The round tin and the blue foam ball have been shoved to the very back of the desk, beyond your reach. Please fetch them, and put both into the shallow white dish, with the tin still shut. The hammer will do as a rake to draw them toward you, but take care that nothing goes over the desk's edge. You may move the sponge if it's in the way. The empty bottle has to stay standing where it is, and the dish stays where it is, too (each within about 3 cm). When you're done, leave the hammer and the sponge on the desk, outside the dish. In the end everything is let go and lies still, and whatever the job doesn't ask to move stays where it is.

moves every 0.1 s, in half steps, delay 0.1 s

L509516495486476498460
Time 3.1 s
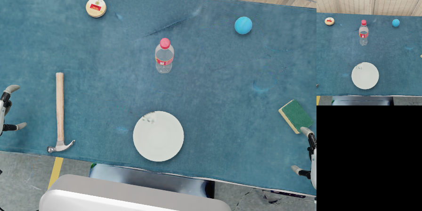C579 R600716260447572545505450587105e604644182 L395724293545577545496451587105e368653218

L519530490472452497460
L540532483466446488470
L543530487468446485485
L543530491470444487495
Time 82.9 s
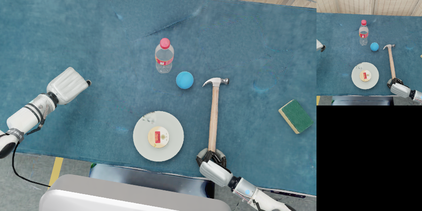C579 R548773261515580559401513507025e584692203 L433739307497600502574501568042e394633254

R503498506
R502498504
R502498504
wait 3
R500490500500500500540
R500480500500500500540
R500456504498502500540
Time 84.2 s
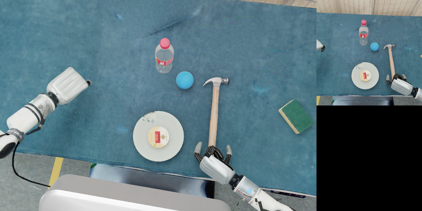C579 R546759266516583554402507518084e594678204 L433739307497600502574501568042e394633254

R482476558481548526500
R479480561481552530500
R477480561480554533500
R471482562480554534500
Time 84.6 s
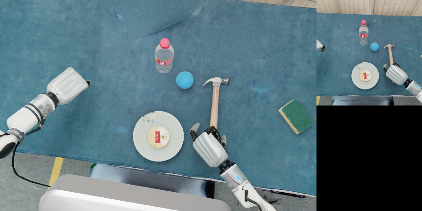C579 R543753279515591537416492553084e594679202 L433739307497600502574501568042e394633254

R471482562480554534500
R471482560478554535500
R469482560478554537500
R465486562480552538500
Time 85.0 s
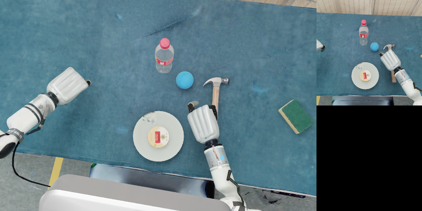C579 R539749292508597522441487580084e587687202 L433739307497600502574501568042e394633254

R463488565482552536500
R464496571484548532500
R462504573483546530500
R462508577485542528500e409488601
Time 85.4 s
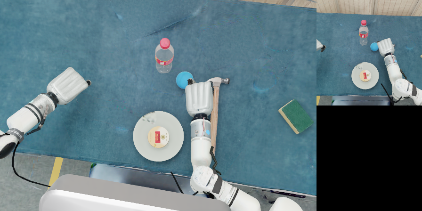C579 R533748308489599509483490598084e569695218 L433739307497600502574501568042e394633254

R458510577487540528500e407468603
R465508578486538522500
R460512575486536522500
R469506542493518513500
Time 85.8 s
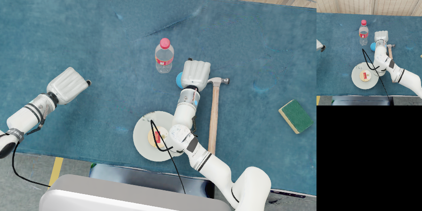C579 R528751322475597505511498599084e552691233 L433739307497600502574501568042e394633254

R479496510e486482518
Re503490508
R504496504
R500496502
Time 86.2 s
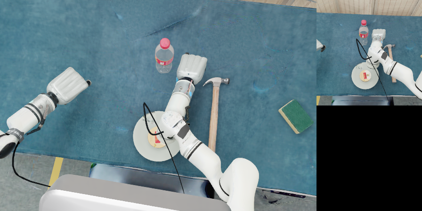C579 R525752325471596504515501599084e545687238 L433739307497600502574501568042e394633254

hold
hold
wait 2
R498526500
R496554500
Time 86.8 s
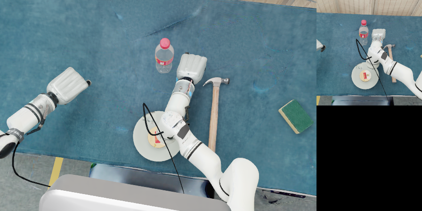C579 R525752326471596505515500599084e545687238 L433739307497600502574501568042e394633254

R491560495
R490548497500496500500e480496504
R494538499e485490508
R500530498
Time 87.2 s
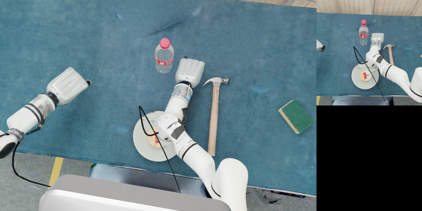C579 R524763326470595505515500599084e541688237 L433739307497600502574501568042e394633254

R500516500
R494508497
R496502498
hold
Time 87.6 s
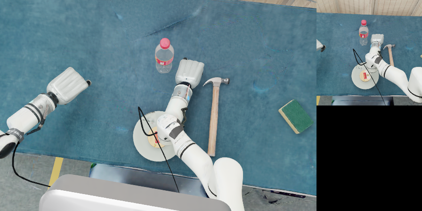C579 R524765326471596505515500599084e539688238 L433739307497600502574501568042e394633254

R498502498500500500462
R498502498500500500462
R500500498500500500486
hold
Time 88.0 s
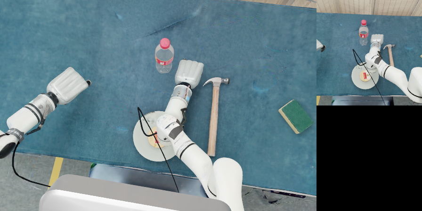C579 R524766326471596505515500599053e539688237 L433739307497600502574501568042e394633254

hold
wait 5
R501470490500496500500
R501440478500490500500
R506440463500478502500
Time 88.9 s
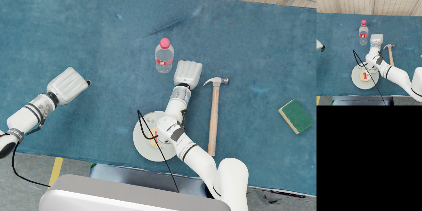C579 R522759323471596503509500600053e548687237 L433739307497600502574501568042e394633254

R504456449500464502500e619472488
R501472436500450500500e627460480
R498480430500440498500
R486488431498438500500
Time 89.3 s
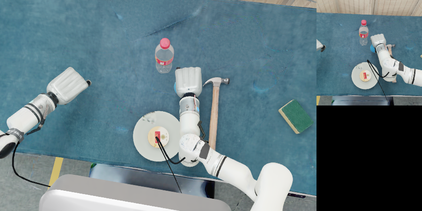C579 R521752313471595495479499598053e568682234 L433739307497600502574501568042e394633254

R479492436500436498500
R467498441500434500500
R463502444500434500500
R462506446500438500500
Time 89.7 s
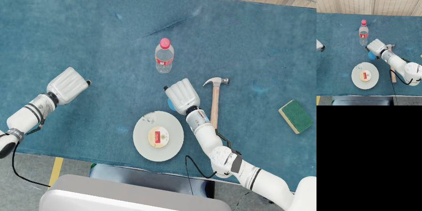C579 R515750300477596482437499577053e584674227 L433739307497600502574501568042e394633254

R462510446500440500500
R465516458500452500500
R470522465500466500500
R477526476500482502500
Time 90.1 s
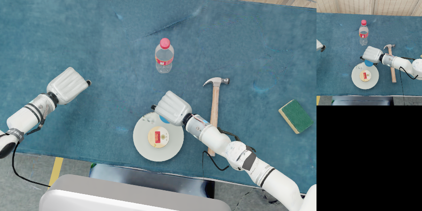C579 R508754290486596475412500548053e586674223 L433739307497600502574501568042e394633254

R486528487500492502500
R496526496
R496522498
R498512500
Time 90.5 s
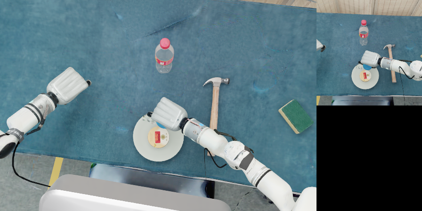C579 R506760287488596474409500542053e584680221 L433739307497600502574501568042e394633254

hold
hold
R500500504
R500500504
hold
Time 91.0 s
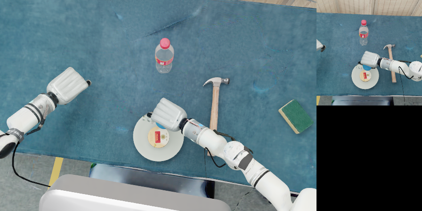C579 R505760287487596474409499542053e584682220 L433739307497600502574501568042e394633254

hold
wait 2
R500500500500500500535
R500500500500500500535
R500500500500500500517
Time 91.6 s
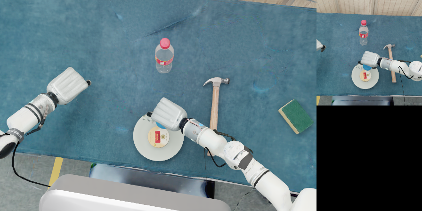C579 R505760287487596474409499542070e584682220 L433739307497600502574501568042e394633254

R498500500498500500506
hold
hold
hold
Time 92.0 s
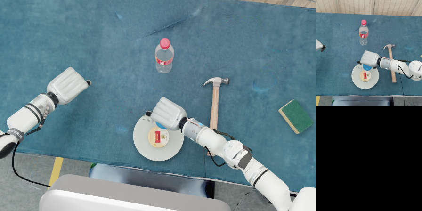C579 R505760287487596474409499542078e584681221 L433739307497600502574501568042e394633254

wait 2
R502472500
R504444500
R525440503502506500500
R543448503502512498500
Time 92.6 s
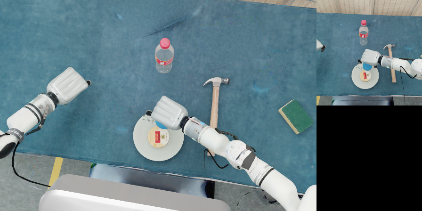C579 R506753287486595473410499543078e587674222 L433739307497600502574501568042e394633254

R573458502500522498500
R593462504500526498500
R609468506500530498500
R609466506502532500500
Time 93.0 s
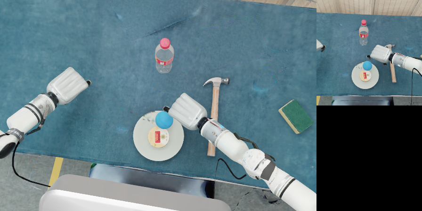C579 R525744287483596476419500559078e596664214 L433739307497600502574501568042e394633254

R609468502500532500500
R609466504500532500500
R563478503500518500500
R518494502
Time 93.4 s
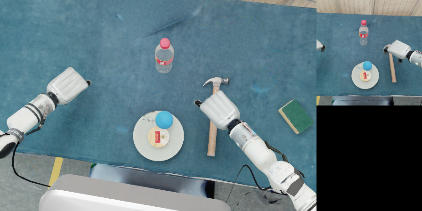C579 R545738288479596480433501574078e601658204 L433739307497600502574501568042e394633254

R496498500
R498498502
R498498502
R498498502
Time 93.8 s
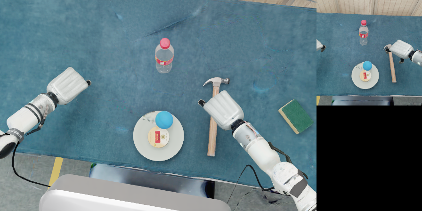C579 R544738288479595479432501573078e602657203 L433739307497600502574501568042e394633254

hold
hold
hold
hold
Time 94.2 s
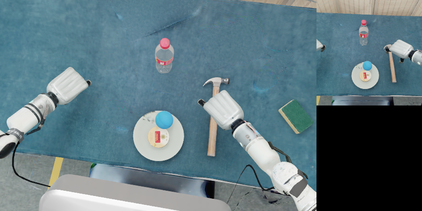C579 R544738288478595479432501573078e601657203 L433739307497600502574501568042e394633254

hold
hold
hold
hold
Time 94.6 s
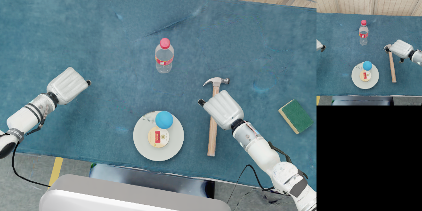C579 R544738288478595479432500573078e601657203 L433739307497600502574501568042e394633254

hold
hold
hold
hold
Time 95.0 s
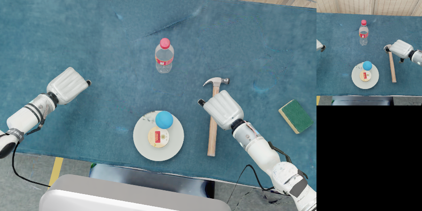C579 R544738288478595479432500573078e601657203 L433739307497600502574501568042e394633254

done
